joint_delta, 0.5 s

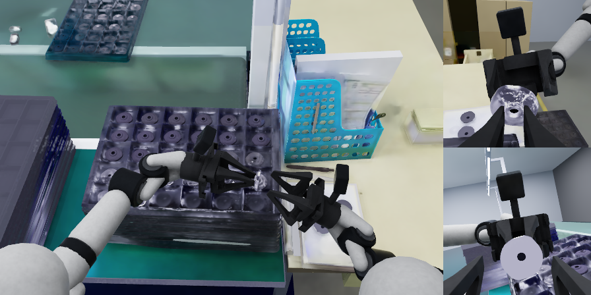R joints -7 49 -39 -90 71 -34 -70, 428 -94 262, 26 88 39, 96 -18 -22, 54. L joints -12 23 -24 -89 24 -4 -80, 441 -43 262, -20 -98 -2, -98 20 4, 15. Camera -46 -13 949, 63 3 -77, 4 -100 -1

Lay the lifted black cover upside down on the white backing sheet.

R503491503505505497493501 L503497503500504497500494
